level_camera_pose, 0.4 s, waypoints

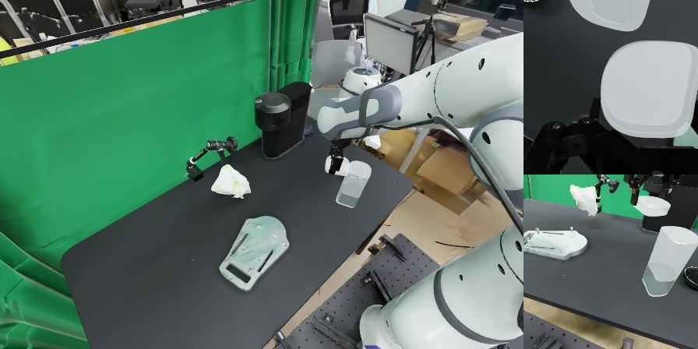R 246 650 601, -2 100 1, -19 0 -98, 76. Camera 879, 0 76 65, 100 0 0
R562662400498600501481500402076

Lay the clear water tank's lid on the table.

R534697394500600500530500405036
